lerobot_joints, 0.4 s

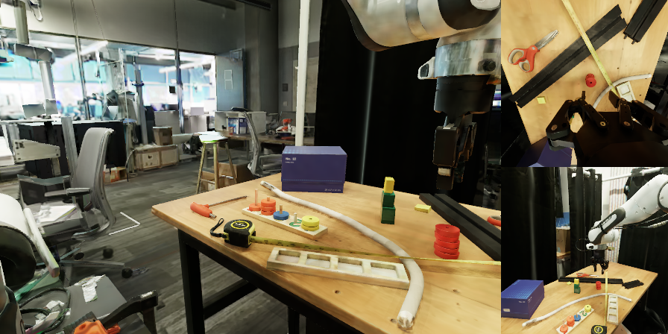R joints -12 25 -1 -101 2 126 -108, 643 -137 136, 0 0 -100, -100 -8 0, 56. Camera 78 -301 271, 61 76 -21, 78 -63 -2
{"j1.pos": -11.6, "j2.pos": 24.8, "j3.pos": -0.8, "j4.pos": -100.6, "j5.pos": 1.8, "j6.pos": 125.6, "j7.pos": -108.2, "grip.pos": 66}

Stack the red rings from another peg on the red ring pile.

{"j1.pos": -11.5, "j2.pos": 25.6, "j3.pos": -1.0, "j4.pos": -99.9, "j5.pos": 1.5, "j6.pos": 125.6, "j7.pos": -107.9, "grip.pos": 66}
